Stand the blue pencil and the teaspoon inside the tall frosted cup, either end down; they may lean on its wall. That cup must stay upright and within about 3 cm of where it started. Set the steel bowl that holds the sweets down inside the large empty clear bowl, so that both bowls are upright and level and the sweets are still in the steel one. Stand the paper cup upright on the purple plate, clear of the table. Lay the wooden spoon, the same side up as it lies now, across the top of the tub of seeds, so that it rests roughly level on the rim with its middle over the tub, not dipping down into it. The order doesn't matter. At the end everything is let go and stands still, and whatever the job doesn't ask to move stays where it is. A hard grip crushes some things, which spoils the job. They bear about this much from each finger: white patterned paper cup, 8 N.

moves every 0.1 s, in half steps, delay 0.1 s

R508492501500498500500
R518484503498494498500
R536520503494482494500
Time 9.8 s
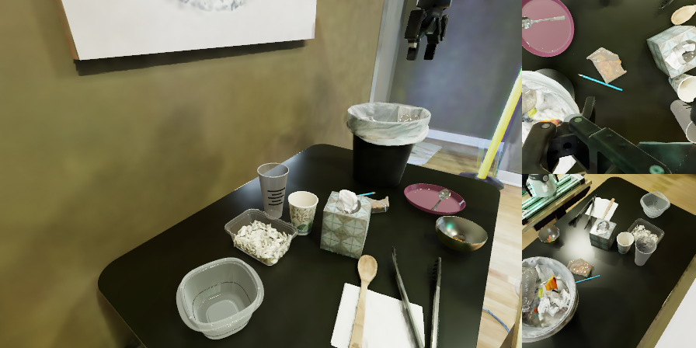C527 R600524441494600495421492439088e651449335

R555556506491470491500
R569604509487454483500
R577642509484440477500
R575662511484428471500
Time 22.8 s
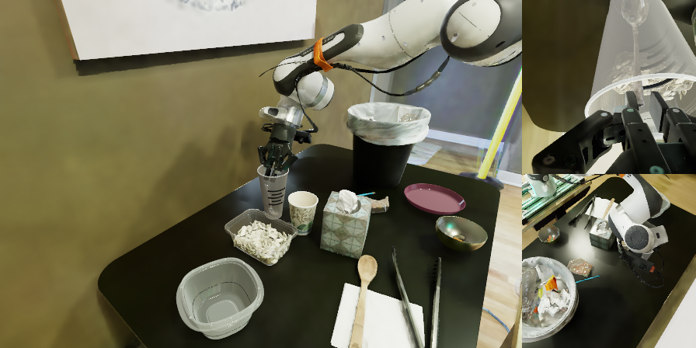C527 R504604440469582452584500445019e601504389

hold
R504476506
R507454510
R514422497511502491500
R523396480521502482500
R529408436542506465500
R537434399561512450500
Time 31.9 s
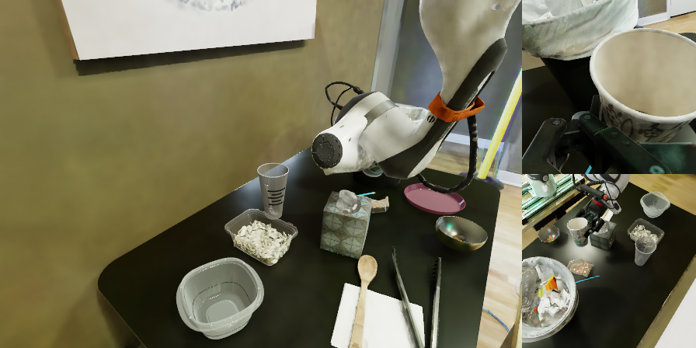C527 R588586440559539571569521431078e599466339

R664554526462484527500
R659546543465484517500
R654538557469484510500
R649536572474482502500
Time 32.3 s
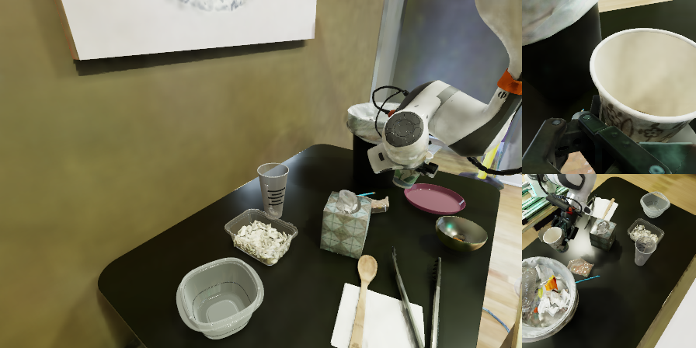C527 R614597443546560566574515434078e614459348

R648536586478482496500
R643546592481482491500
R636558603485482487500
R604570603491486487500
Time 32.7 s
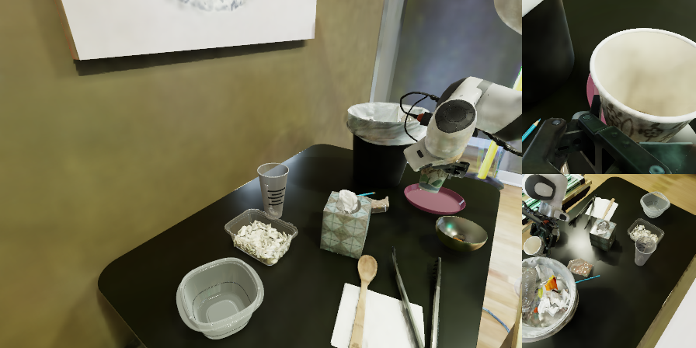C527 R636605449539570560580507440078e619460358

R573582597495488486500
R534584580499492488500
R509580566501494492500
R496564554504494494500
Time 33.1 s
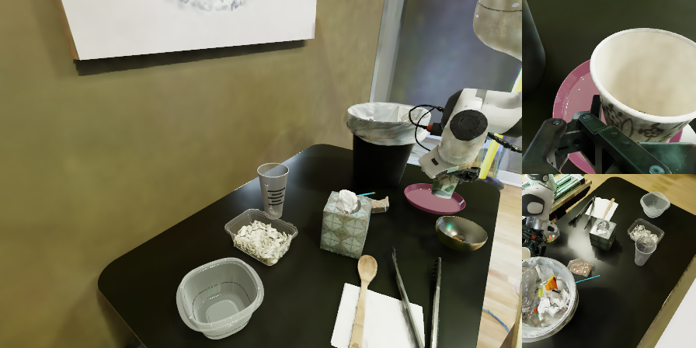C527 R649616455539572557582500443078e615469371

R494546553506496496500
R498530552506496496500
R502518552508498495500
R502512552508498495500
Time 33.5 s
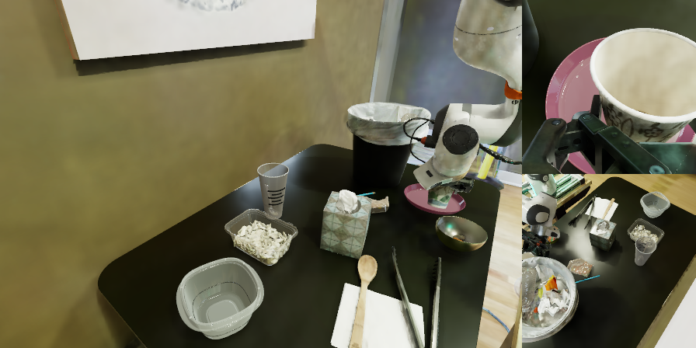C527 R648624455539573556583499444078e611476377

R502508550508498497500
R501506548510496497500
R501504548510496495500
R503500548510496495500
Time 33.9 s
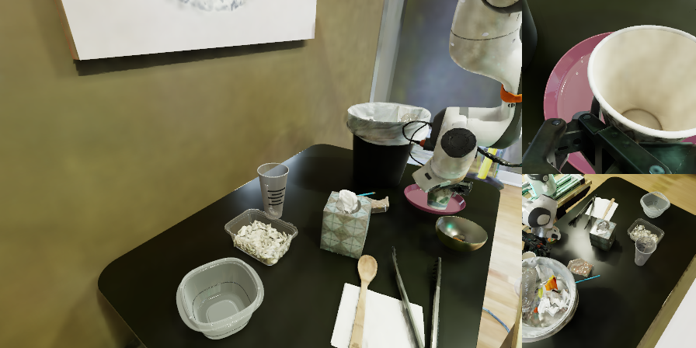C527 R648627456539573556583499444078e610478379

R504496550510498495500
R502494550510498495500
R504494550510498495500
R503494548510498495500
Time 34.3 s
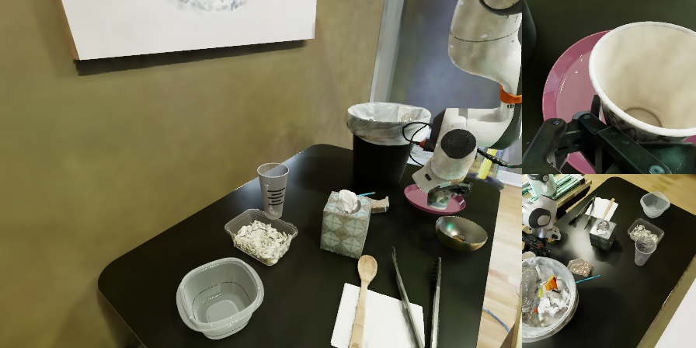C527 R648627456539573556583499444078e610479379

R503496540508498495500
R502498526506498496500
R501500514
hold
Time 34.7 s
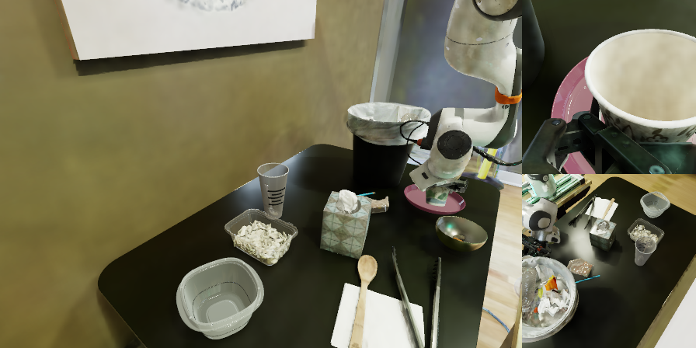C527 R648626461540570559583499445078e610481380

hold
R498498496
R500498496
R500496496
R500496496
R500496496
R500496496
R500496496
R500496496
R500496496
R500496496
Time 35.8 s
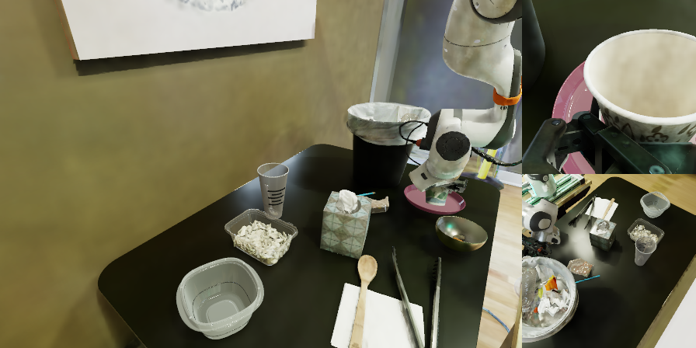C527 R648627462540570559584499445078e609481381

R500496496
R500496498
R500496498
R500496500
R502496500
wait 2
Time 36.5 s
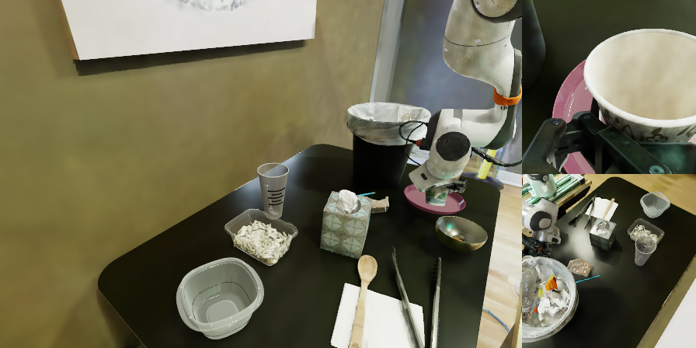C527 R648627462540570559583499445078e609481380

hold
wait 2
R500500496500500500510
R497500492500500500510
R495500482500500500507
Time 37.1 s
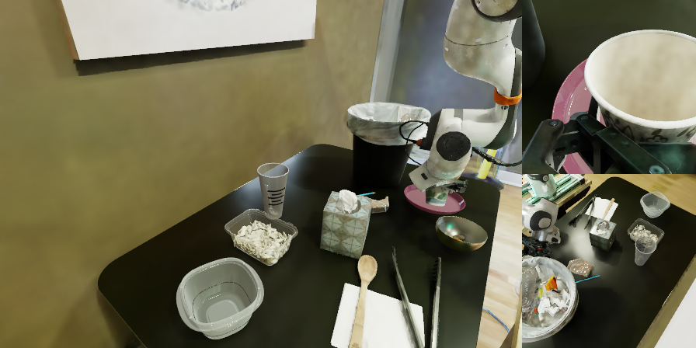C527 R648627461540570559583499445084e609481380

R490500475
R486500469
R482500467
R482500469
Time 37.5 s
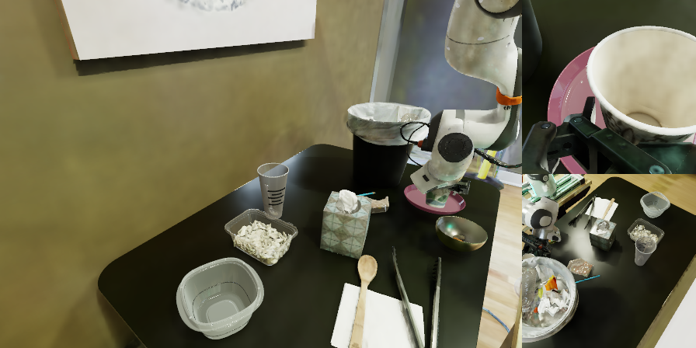C527 R648627458540570559583499445088e609480379

R484500473
R489500481
R491500487
R491500493
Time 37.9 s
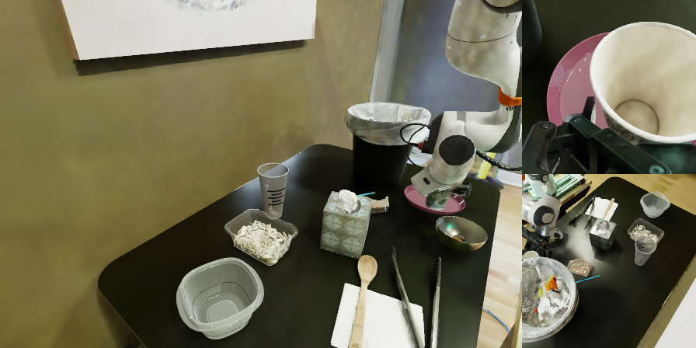C527 R646626454540570559584498445088e608478377

R492500497
R492500499
R492502501
R494502500
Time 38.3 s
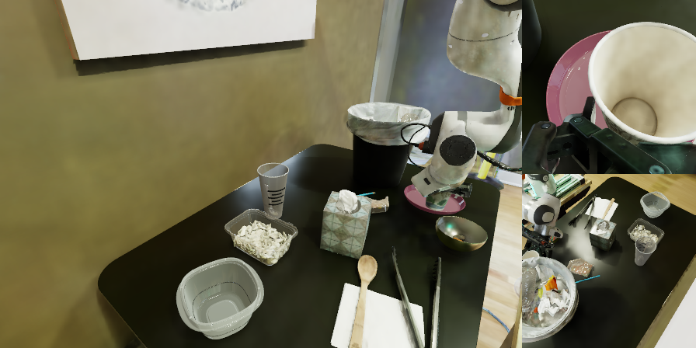C527 R646626454540570559583499445088e609478377

R494502500
R494502500
hold
hold
hold
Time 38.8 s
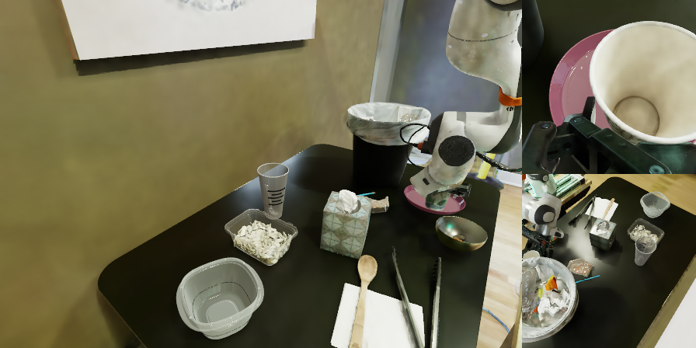C527 R645626454540570559583499445088e608477376

hold
R493486488
R484472475
R470444452
R461422435
R450406415509500489500
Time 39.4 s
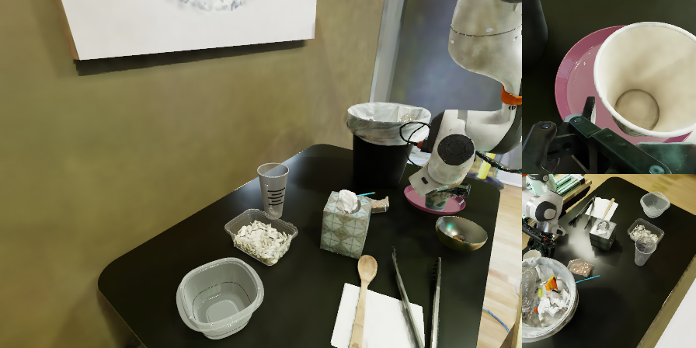C527 R642623450540570559583501444088e609474372

R441398402519500483500
R435408402514506477460
R431420409504512474460
R443430432471516490460
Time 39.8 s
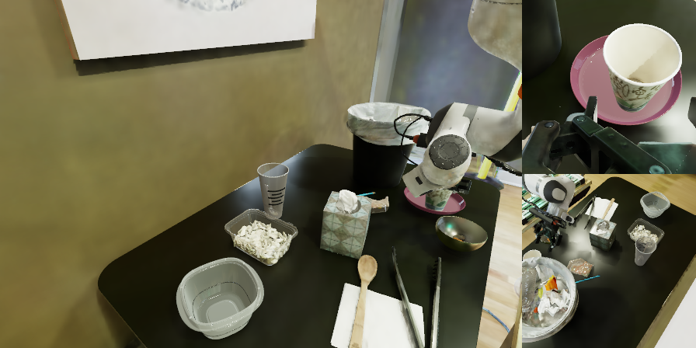C527 R633611438547561564581500441080e612463358

R453434453446518508460
R468448468430520527466
R476458474423522542475
R476476474424522556484
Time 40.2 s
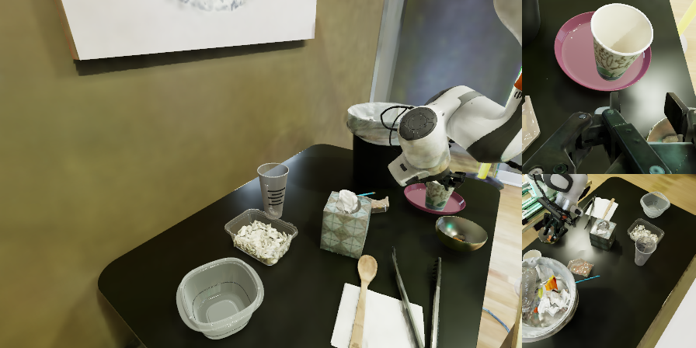C527 R626604428555573541572484432042e623456351

R476490474430520559494
R480510469443514566500
R484528467453510572500
R494558474475500564500
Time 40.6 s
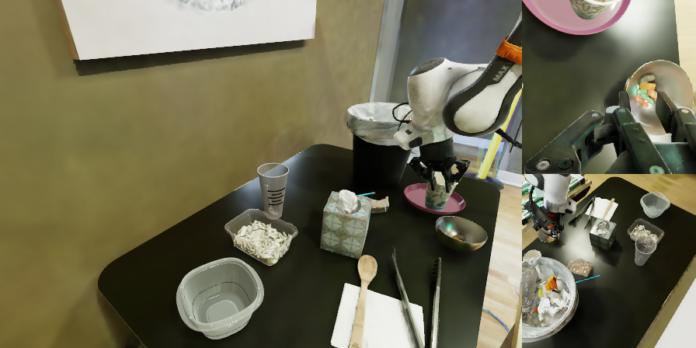C527 R623604419533594501567477429031e636452350

R505582484492494555500
R512586501504492534500
R517584515509492513500
R518560529510492501500
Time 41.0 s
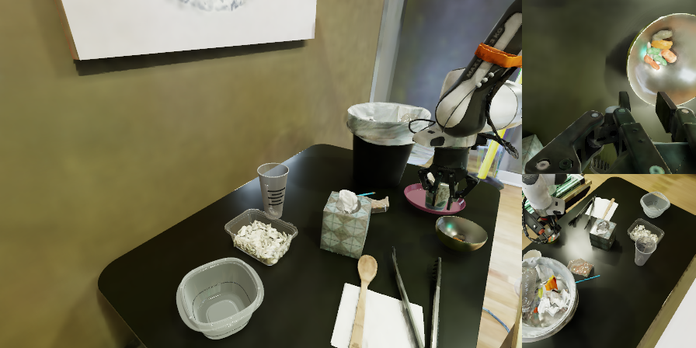C527 R621613411504599489570489430031e635453353

R515538535510492497500
R511518541510494497500
R509508545510494497500
R507502546510496499500
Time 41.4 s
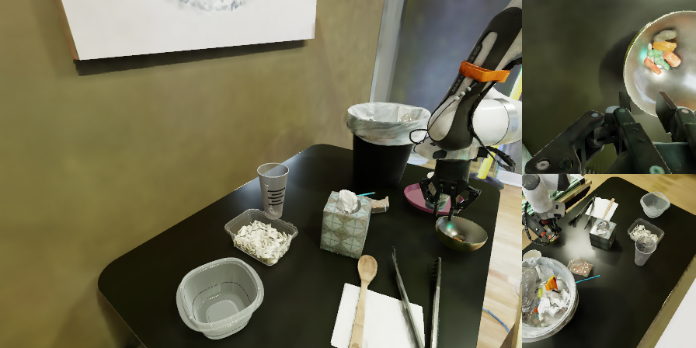C527 R623619410504599489572489431031e629456357

R507502546510496499500
R509504537508498497500
R506506524506498498500
R503506512
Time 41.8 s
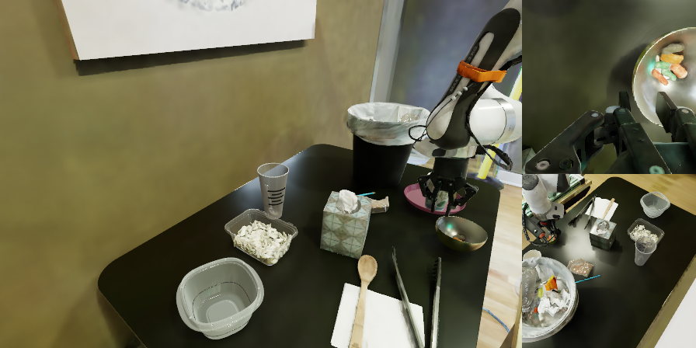C527 R623619415504600493572492431031e629457358

R500504502
hold
hold
R498496498
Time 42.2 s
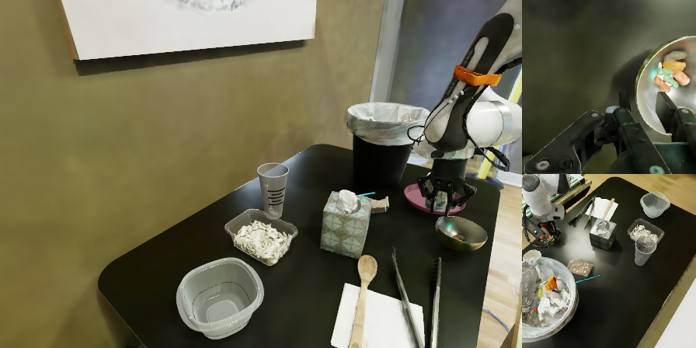C527 R624620416506600494573492432031e627458360

R498496498
R498496498
R498496498
R498496498
R498496498
R498496498
R498496498
R498496498
R498498498
hold
R500500496
R500500496
R500500496
R502520494
R504540494
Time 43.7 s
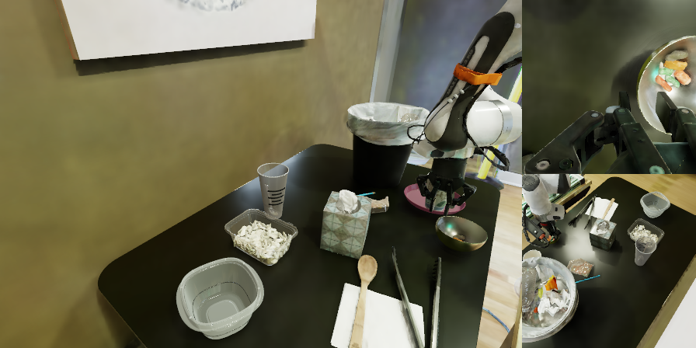C527 R623619416505600495573493432031e627458360

R508554493
R516562499
R518558503
R515550507
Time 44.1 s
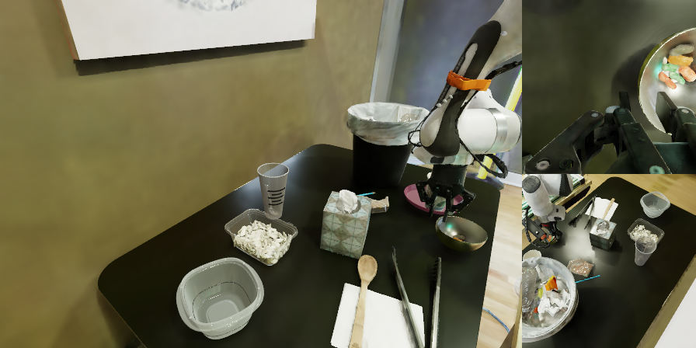C527 R623624414504600495572494431031e626460363

R509538511
R505528512
R503520512
R503518512
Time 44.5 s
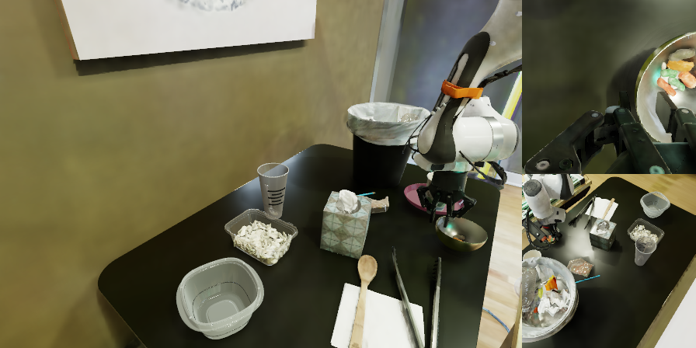C527 R624627413504600494572493431031e624462366

R503516512
R503516510
R503516510498498498468
R502512506498498498468
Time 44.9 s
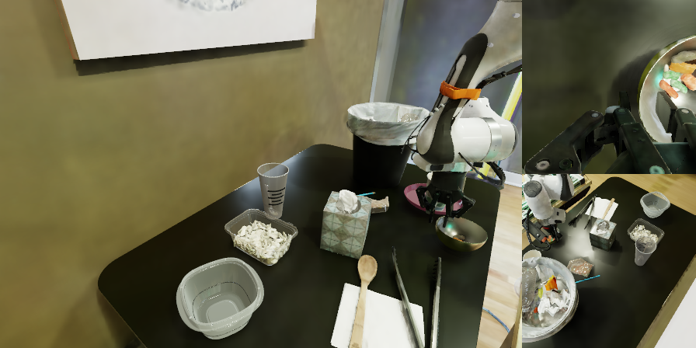C527 R624628414505600494572493431030e624463367

R502508504500500500471
R500502500500500500481
R500476500500500500490
R500454498500500500495
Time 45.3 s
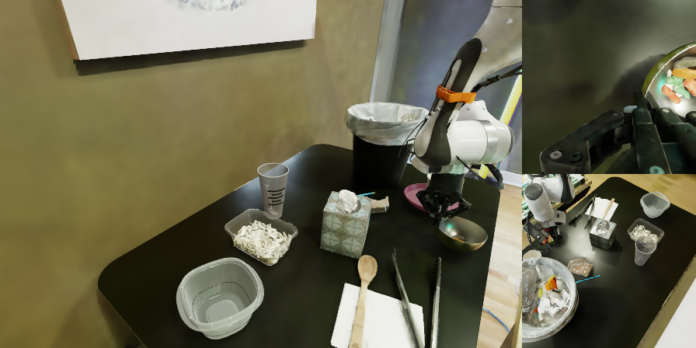C527 R624630415505600494573492432005e623464369

R494412496500500500495
R483376487
R447346466496504504496
R415332440497506508496
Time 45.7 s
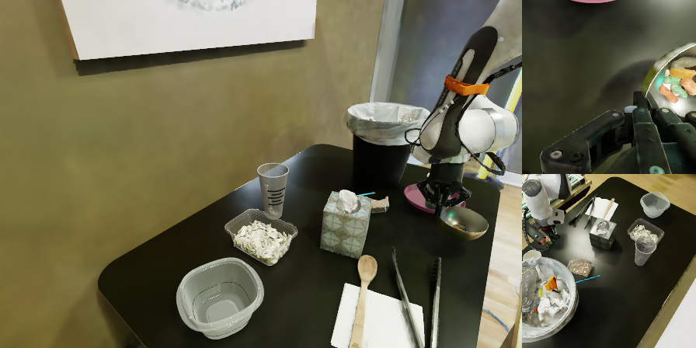C527 R625621420509600496574491434004e626460362

R380344414495508510496
R363360402495508510496
R350386398495504510496
R347408403496502506496
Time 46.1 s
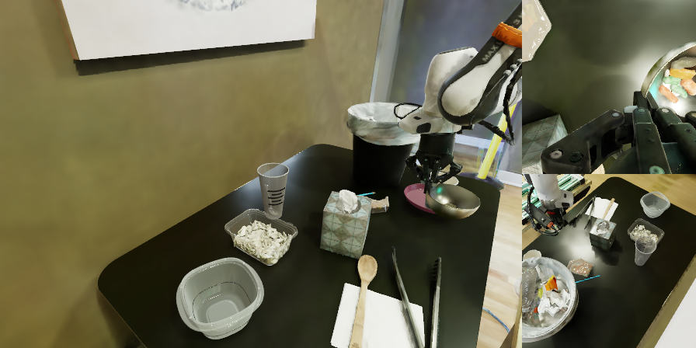C527 R608600414507600496574492433004e643451346

R345432407498498502496
R344446415498496500496
R340458421498494498496
R338466425498494498496
